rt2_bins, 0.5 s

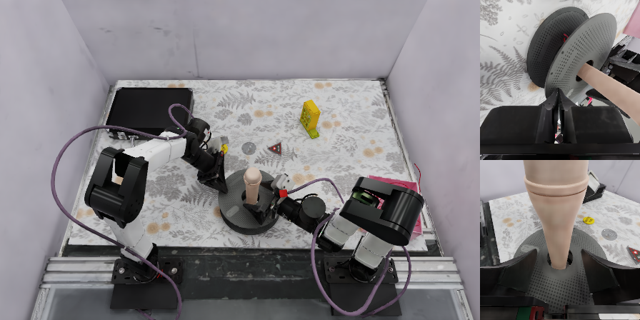R 201 -7 108, 56 83 -2, 83 -56 0, 80. L 235 83 79, -11 -62 -77, -16 -76 63, 0. Camera -181 22 943, 51 1 -86, 0 -100 -2

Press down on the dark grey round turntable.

0 112 104 138 116 137 128 31 131 143 147 127 127 128 255
